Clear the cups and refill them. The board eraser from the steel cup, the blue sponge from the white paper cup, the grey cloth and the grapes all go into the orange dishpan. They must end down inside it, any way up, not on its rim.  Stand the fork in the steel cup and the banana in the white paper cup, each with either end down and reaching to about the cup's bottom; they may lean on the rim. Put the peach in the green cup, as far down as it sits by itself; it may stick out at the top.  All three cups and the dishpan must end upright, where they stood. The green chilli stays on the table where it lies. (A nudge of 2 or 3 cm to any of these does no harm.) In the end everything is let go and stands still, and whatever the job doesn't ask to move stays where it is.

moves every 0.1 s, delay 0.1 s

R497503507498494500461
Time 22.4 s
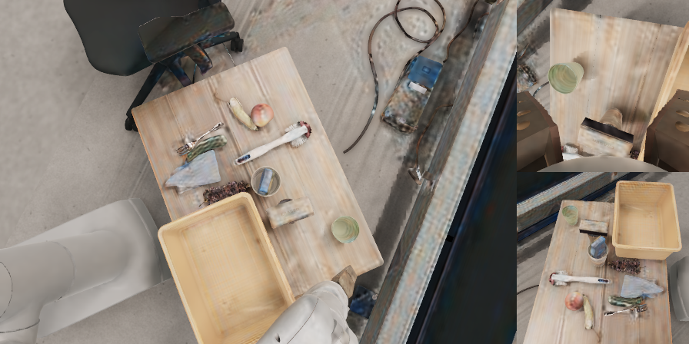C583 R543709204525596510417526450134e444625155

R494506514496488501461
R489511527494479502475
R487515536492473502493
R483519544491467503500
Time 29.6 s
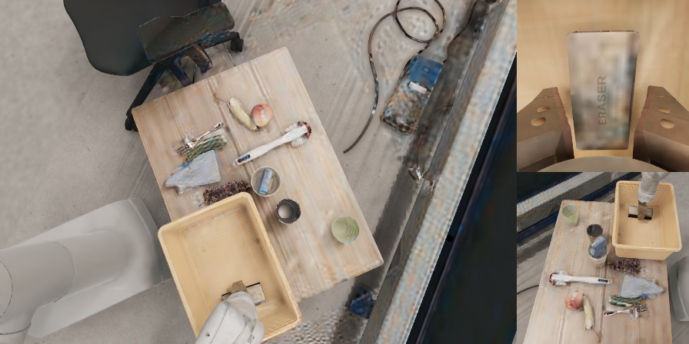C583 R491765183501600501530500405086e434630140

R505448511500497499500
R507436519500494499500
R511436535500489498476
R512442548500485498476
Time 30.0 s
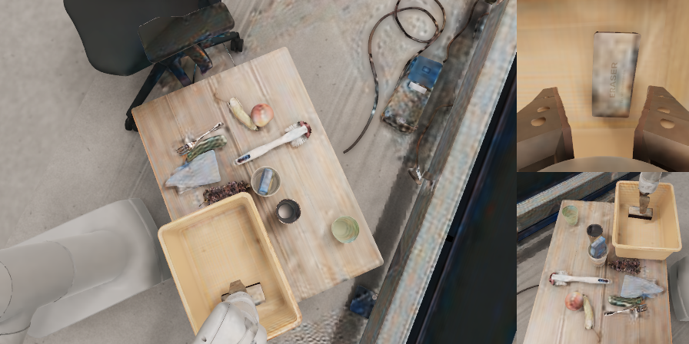C583 R492746188500600501536501407081e429622143

R513454562500482499486
R515463567500480499500
R514475573500478499500
R514482576500478499500
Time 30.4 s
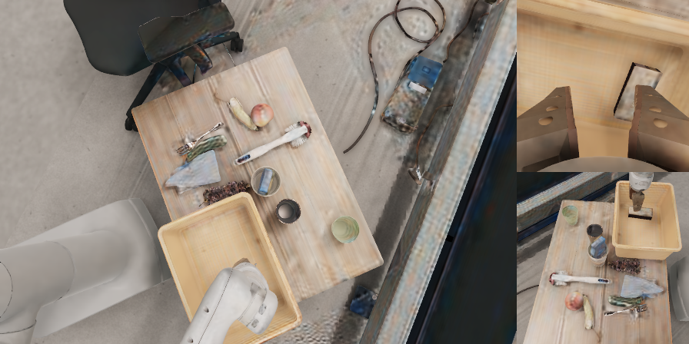C583 R497729212501600501559500419063e434617153

R513488578500477500500
R512492578501477500500
R511494576501478500500
R511495574500478500500
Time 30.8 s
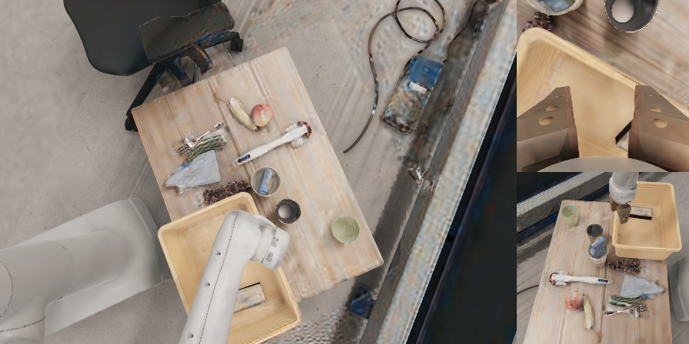C583 R503724241501600502581500442063e447619169

R510497565500481500500
R507499556500484501500
R505502542499488500500
R504505533499491500500
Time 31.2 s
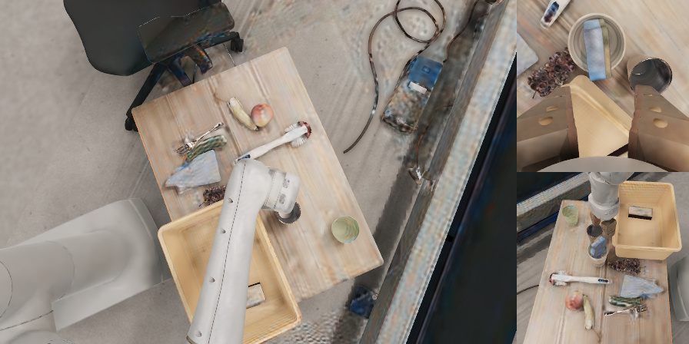C583 R507722265500600502593500464063e457624185

R502504518500495500500
R500502507
hold
hold
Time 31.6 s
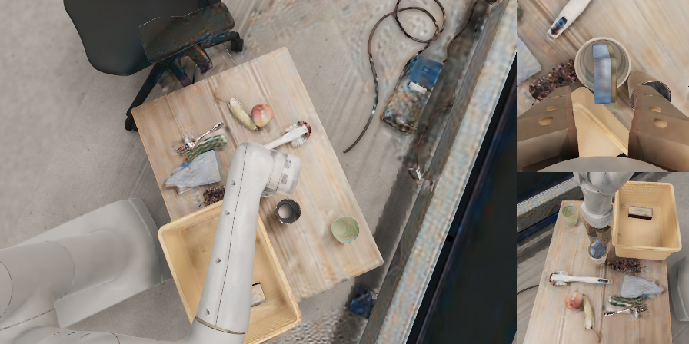C583 R508723271500600502595500470063e461626191

hold
R500514500
R500527500
R499531499
R500528498
R500521498
